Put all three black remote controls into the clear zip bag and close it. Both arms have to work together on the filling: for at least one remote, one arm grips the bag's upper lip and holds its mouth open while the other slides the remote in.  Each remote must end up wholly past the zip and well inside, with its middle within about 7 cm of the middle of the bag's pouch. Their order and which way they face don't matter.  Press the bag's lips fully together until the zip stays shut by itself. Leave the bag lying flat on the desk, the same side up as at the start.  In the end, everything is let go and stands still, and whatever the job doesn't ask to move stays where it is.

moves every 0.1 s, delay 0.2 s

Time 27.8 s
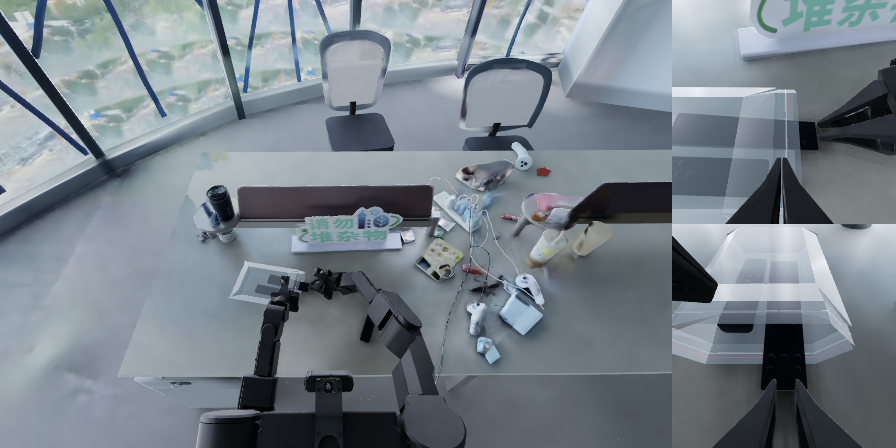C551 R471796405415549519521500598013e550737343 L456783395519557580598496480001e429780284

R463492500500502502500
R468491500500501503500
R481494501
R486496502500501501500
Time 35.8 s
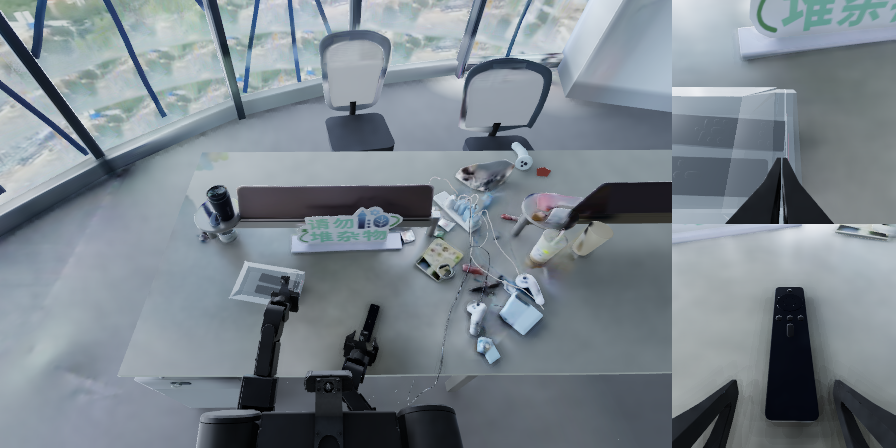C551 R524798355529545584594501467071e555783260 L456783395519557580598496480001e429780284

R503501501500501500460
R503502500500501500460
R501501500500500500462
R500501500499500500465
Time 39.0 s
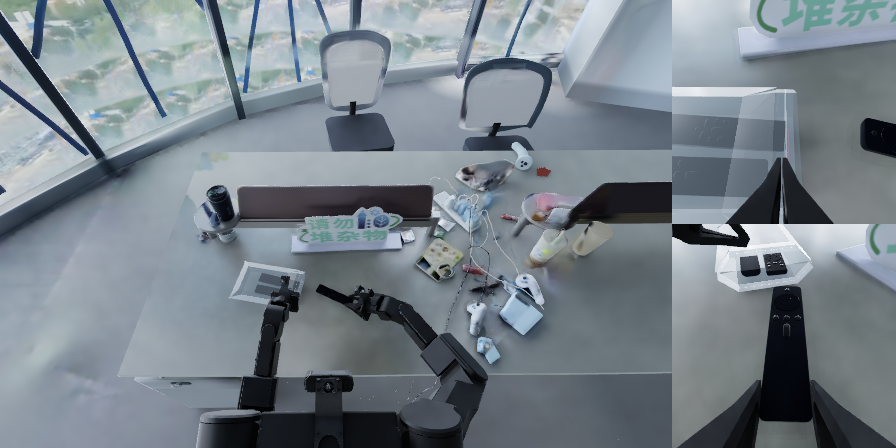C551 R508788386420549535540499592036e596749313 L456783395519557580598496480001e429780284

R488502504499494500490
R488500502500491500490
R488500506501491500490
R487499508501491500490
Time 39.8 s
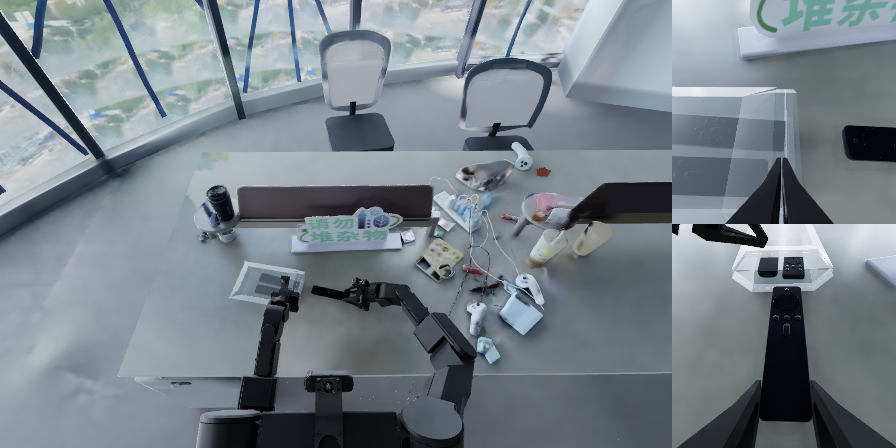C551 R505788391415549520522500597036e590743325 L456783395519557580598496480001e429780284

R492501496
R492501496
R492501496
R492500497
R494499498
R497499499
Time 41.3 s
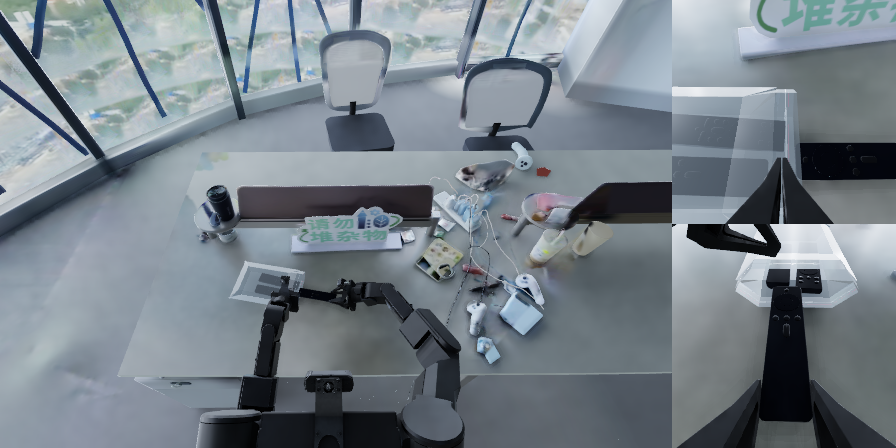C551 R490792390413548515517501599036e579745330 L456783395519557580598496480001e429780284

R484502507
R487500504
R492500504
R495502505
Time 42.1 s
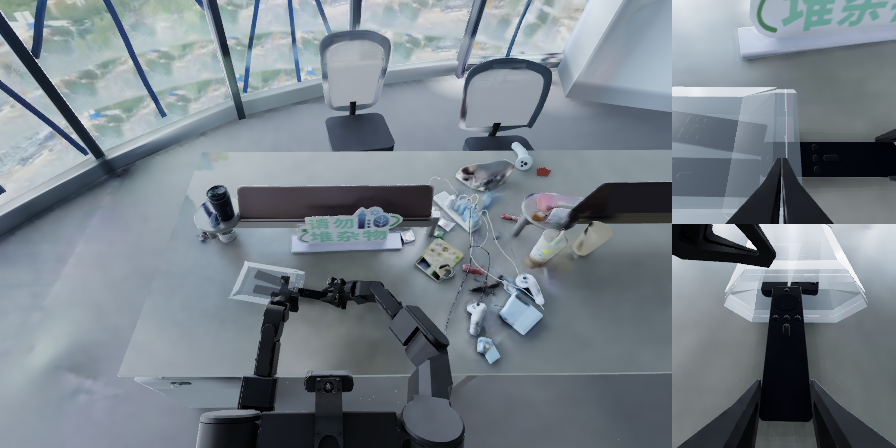C551 R482793393414549515518501598036e572745333 L456783395519557580598496480001e429780284

R494500504
R495500503
R498500503
R501500503
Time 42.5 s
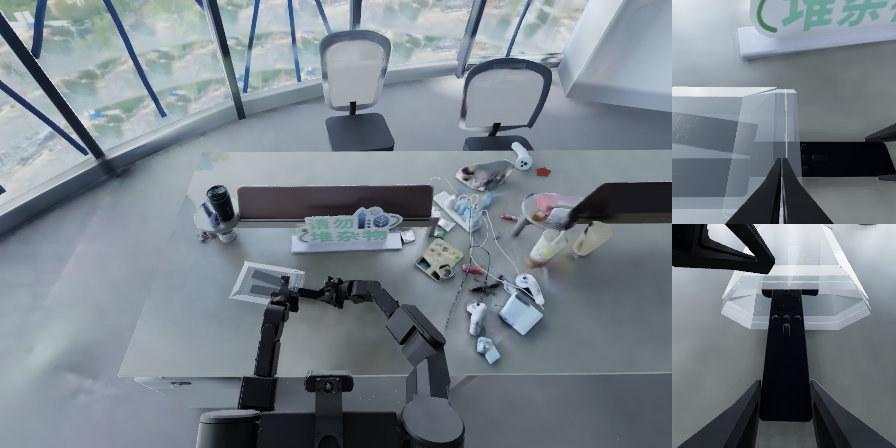C551 R480793393414548515518501598036e570745334 L456783395519557580598496480001e429780284

R501500503
R501500502
R501500502
R501500502
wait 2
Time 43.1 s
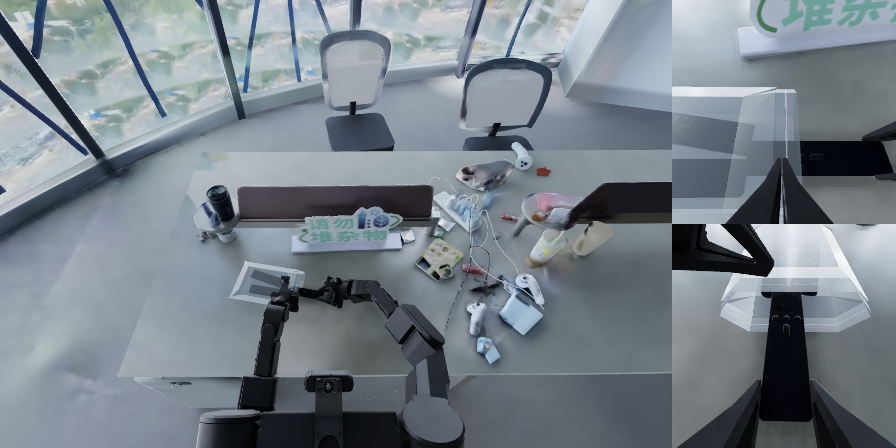C551 R480793394414549516518501598036e569745334 L456783395519557580598496480001e429780284

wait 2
R502492500
R504485499
R501482500
R499483501502499503490
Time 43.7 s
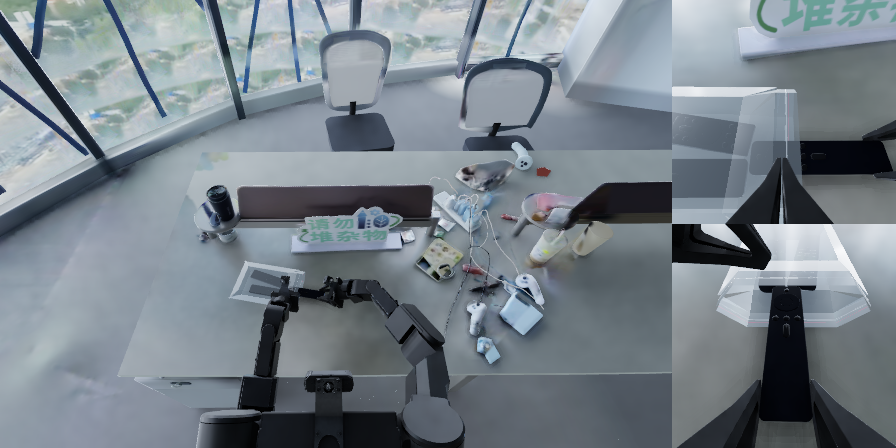C551 R480793393416551515518502598036e569744334 L456783395519557580598496480001e429780284

R491491505
R480495507
R468498509
R461500507
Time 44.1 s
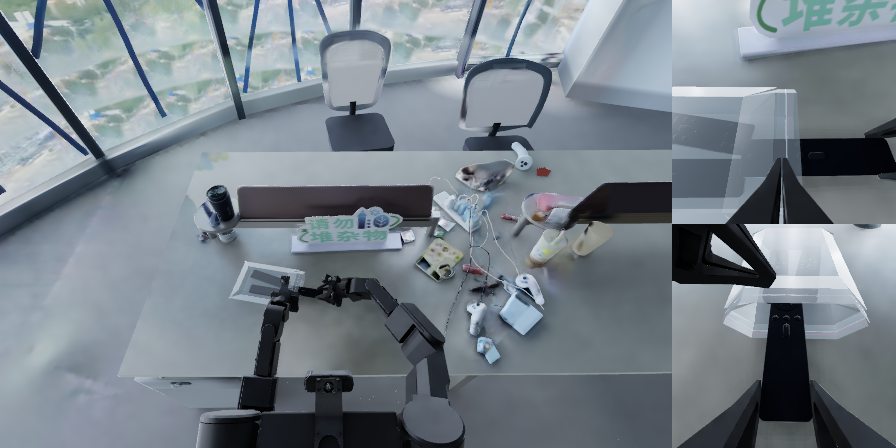C551 R477789395414549516518501598036e567744336 L456783395519557580598496480001e429780284

R473503505
R476504507
R474505510
R475503508
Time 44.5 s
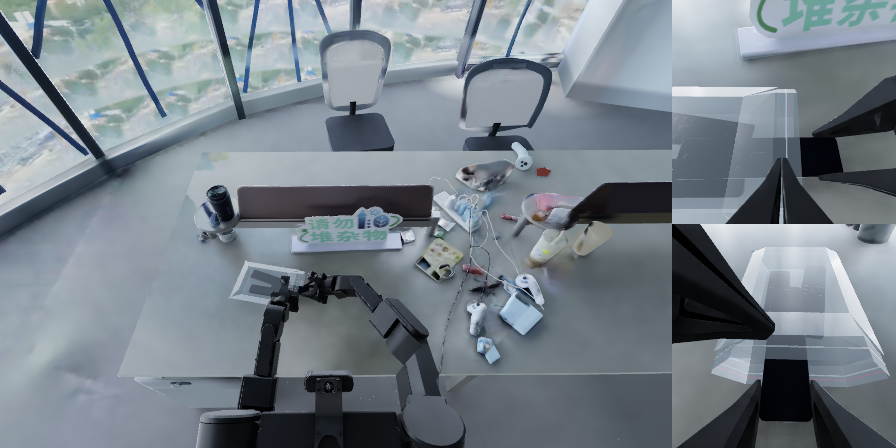C551 R464789397414548515517501598036e555742339 L456783395519557580598496480001e429780284

R486501502
L503500499
R500499499500500500514 L503500499
R500499499500500500511 L503500499
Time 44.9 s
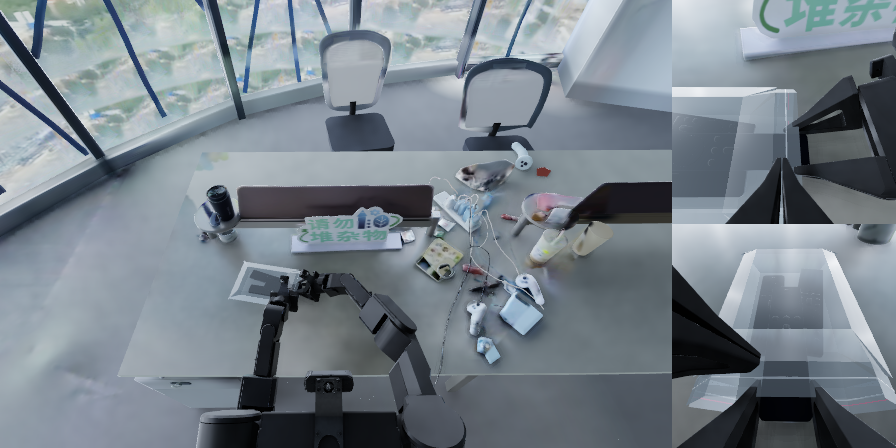C551 R458790399414549515518501598036e548740342 L456783395519557580598496480001e429780284

R499499499501500501510 L502500500
hold
hold
hold
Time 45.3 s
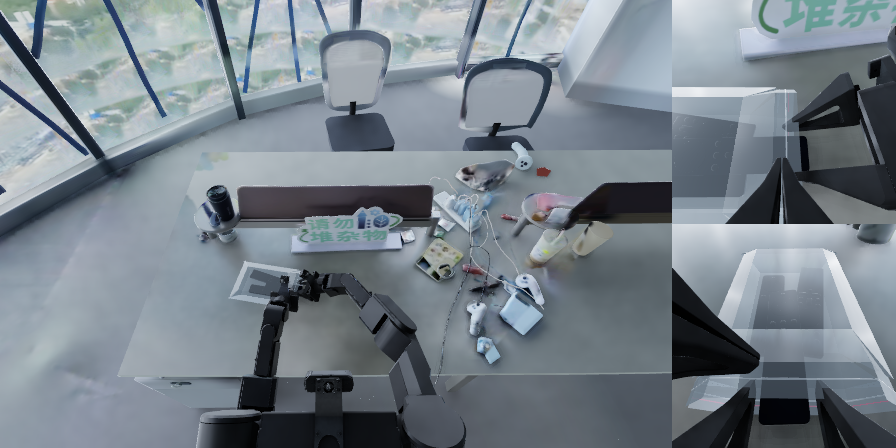C551 R458790399414549516518501598045e549740341 L456783395519557580598496480001e429780284

hold
R514495496
R527490493
R536489492
R540495495500501504540
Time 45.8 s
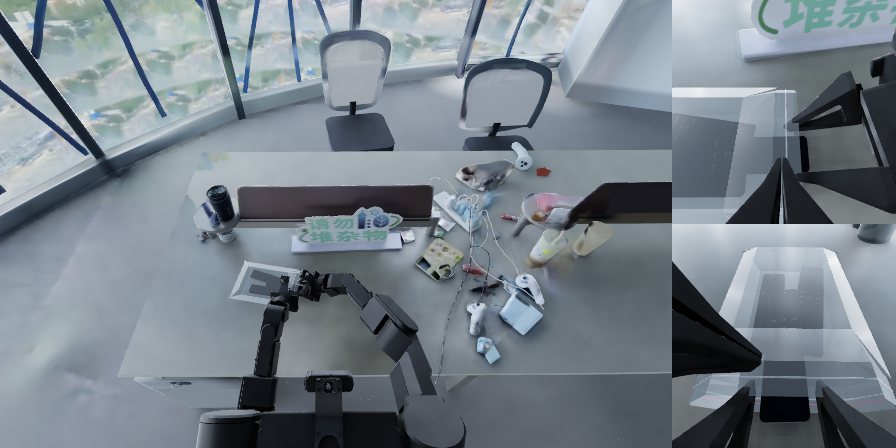C551 R461788398414549516517499598045e553741340 L457783395519557580598496479001e429780284

R539498494500501508540
R537501495500502508540
R540504498500502510522 L494487501498499493500
R541504499501502513511 L489472502497499486500
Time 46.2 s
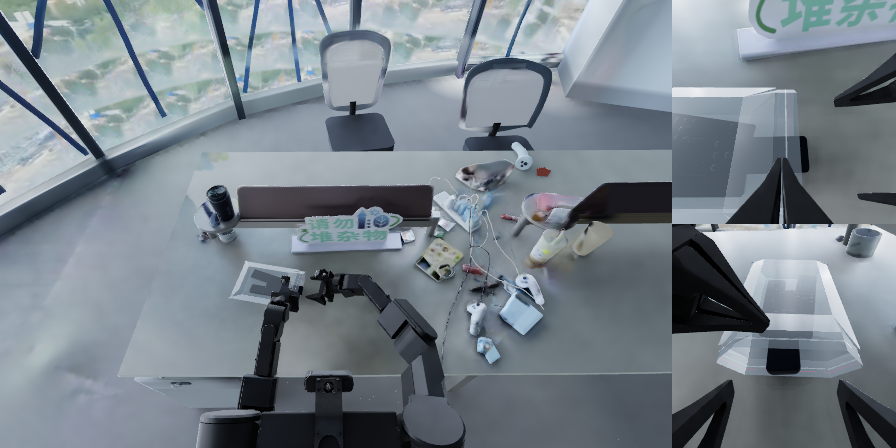C551 R474784397410541517518499598089e566743336 L457783395519557580598496479001e429780284

R534509502500503507500e517507488 L485467506500498490500
R523514502498503501500 L477461511502497489500
R511511502497503500500 L476461508500498485500
R507510501498502499500 L476470508501497491500
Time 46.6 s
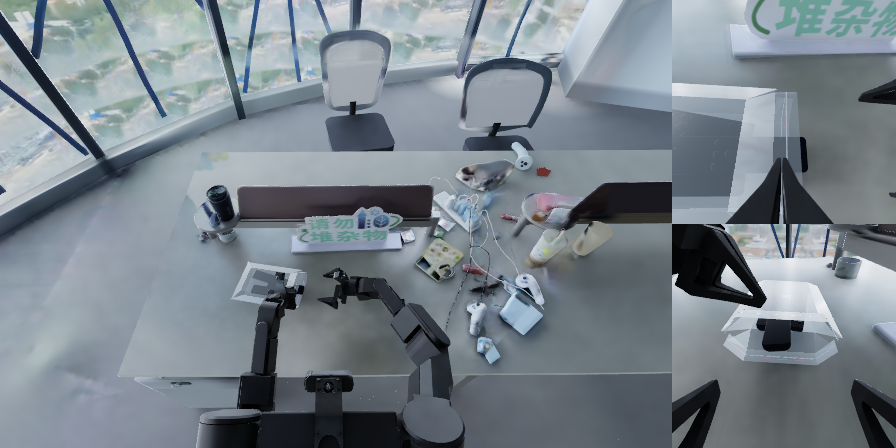C551 R484782396405527518518499598099e573744333 L457776394532558575595476478001e429779286

R506510501498502499500 L475471508501497492500
R506510501498502499500 L476474506499498490500
R506510500498502499500 L472472508500497491500
R506509501 L477480507502497495500
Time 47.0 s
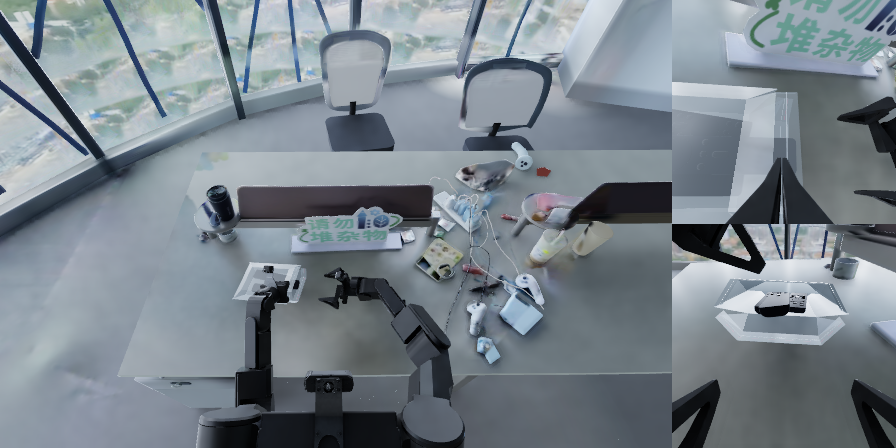C551 R484782396405527518518499598099e574745332 L452768395542554573589459479001e428778290

R505506501 L480485505501497496500
R504503502 L482488503499498495500
R502501501 L480486505500497496500e486495506
R502501501 L481487506501497497500e484494506
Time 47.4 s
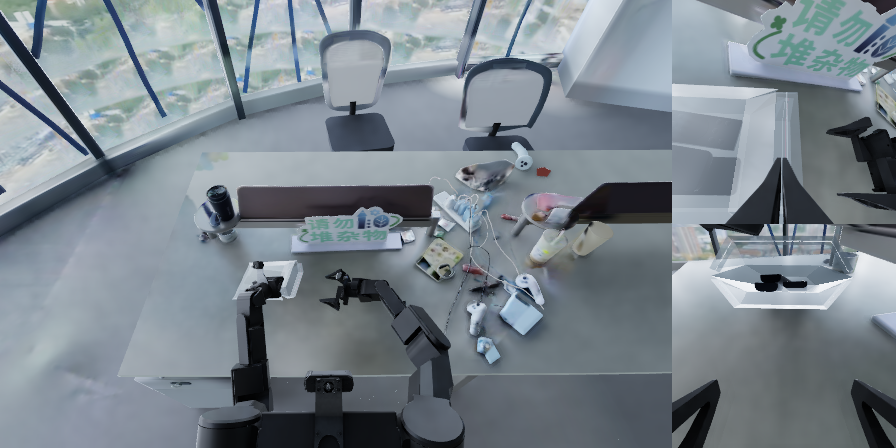C551 R485784396406528519519500598099e574745332 L448763396546551573585451481001e427777292

L483491504500498498500
L486491504500499497500
L488490504500499497500
L484490505500498497500
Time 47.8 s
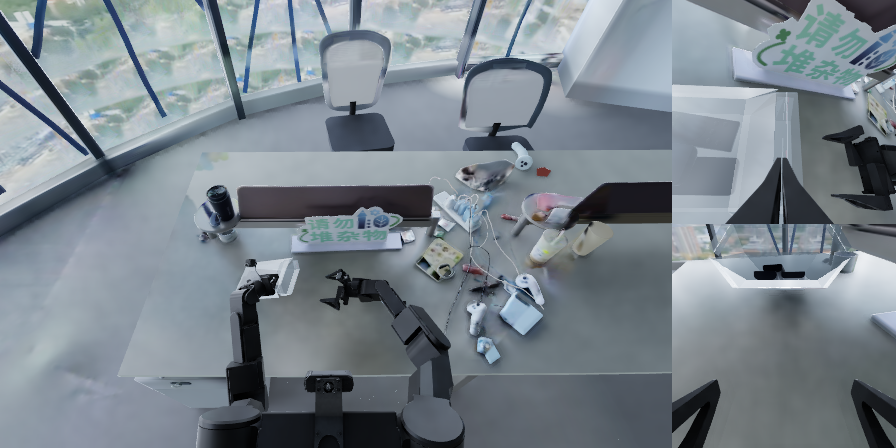C551 R485785396406528519520500598099e574745332 L445759397548549573582447482001e424776293

L485493505e485495503
L487495504e486495502
L489498502
L495498502
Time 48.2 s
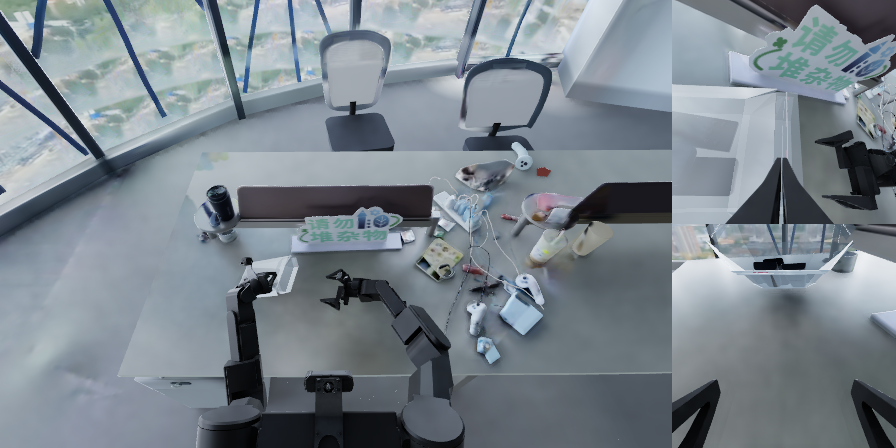C551 R485785396406528519520500598099e574745332 L442757398549547574581443483001e422775294

L497498502
L496498502
L497498502
L497499502
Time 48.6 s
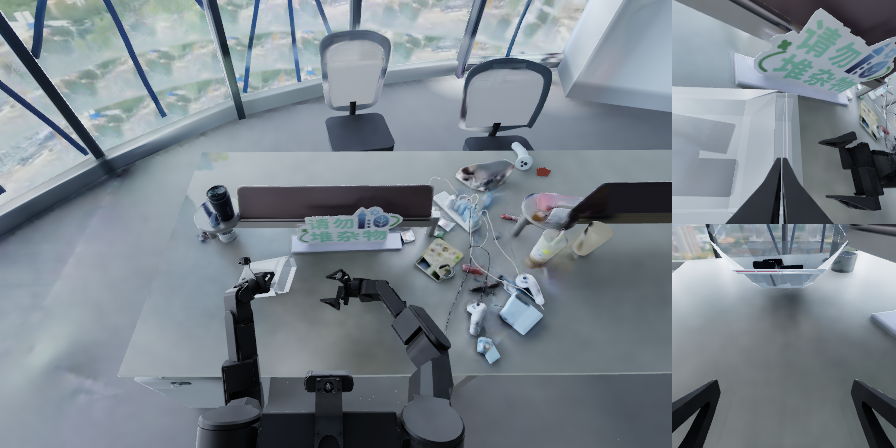C551 R485785396406528519520500598099e574745332 L441757398548547574581444483001e421775294

L498500501
hold
hold
hold
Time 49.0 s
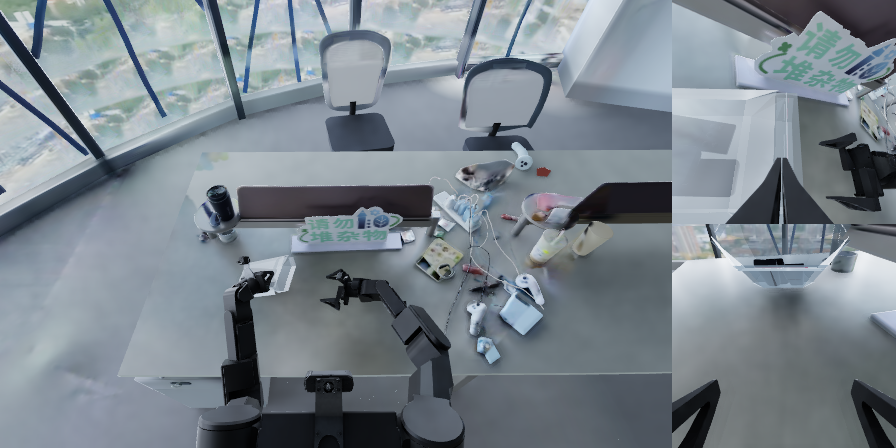C551 R485785396406528519520500598099e574745332 L441756398548547574581444483001e420775295

L508510498501500506500
L516518496503500512500
L525524492503501514500
L527529488501502514500
L527528488502502513500
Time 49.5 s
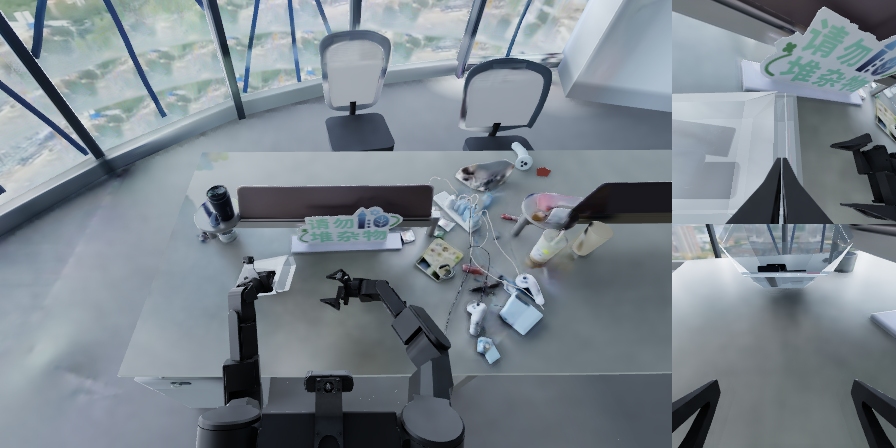C551 R485785396406528519520500598099e574745332 L443761399539551577589457483001e421775293

L526525490503502513500
L525527490502502513500
L524528490502502513500
L523533490502502513500
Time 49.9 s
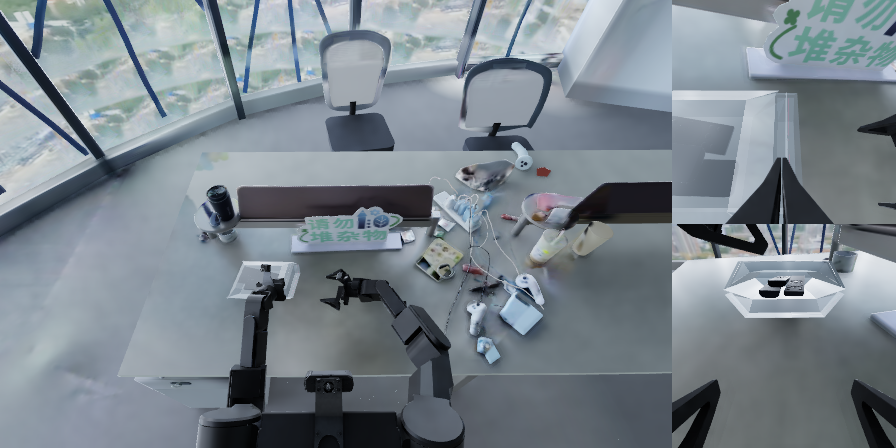C551 R485785396406528519520500598099e574745332 L450771397528555579596478481001e422777289

L522537491502502513500
L517537492500501508500
L513533492499501504500
L508527494498500503500
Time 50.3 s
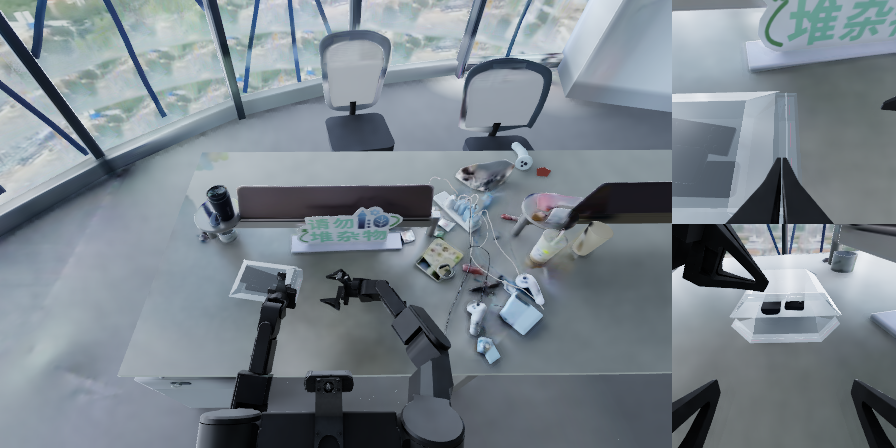C551 R485785396406528519520500598099e574745332 L455781396518555582598498480001e423778286

L506526494
L504523495
L503522494
L502522493
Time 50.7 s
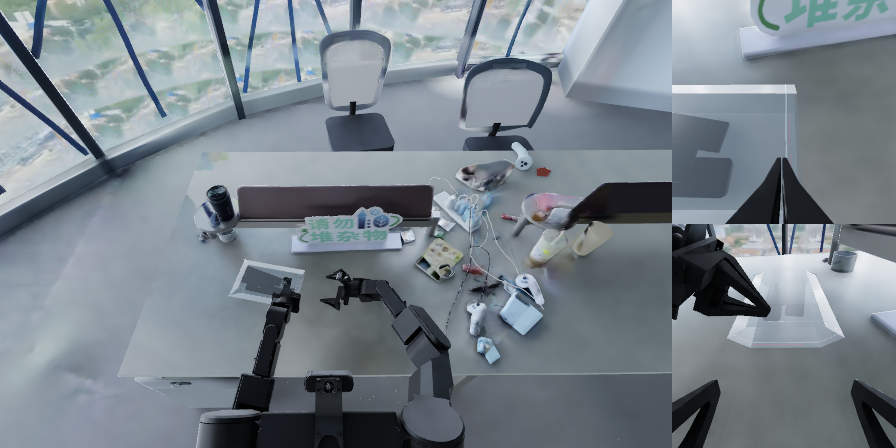C551 R485785396406528519520500598099e574745332 L456788396516555582598501480001e424779285

L502522493
L502518493
L503515492
L503511492
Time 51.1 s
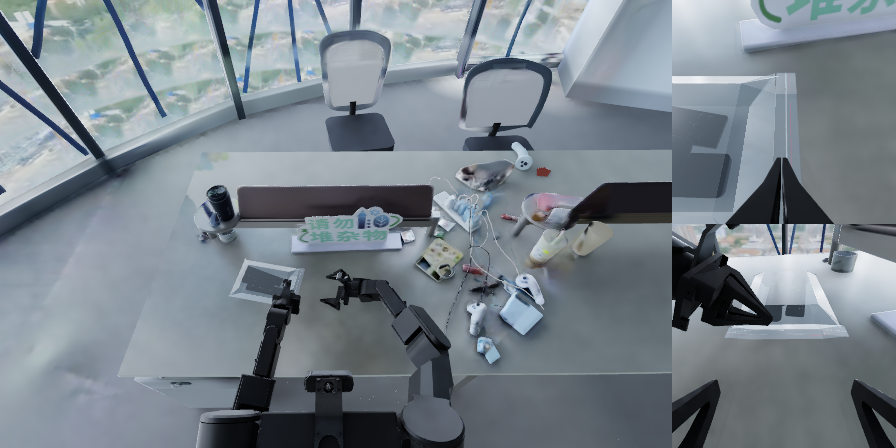C551 R485785396406528519520500598099e574745332 L456792397516555582598500480001e424779284

L503510492
L503510493
L504510493
L503504493
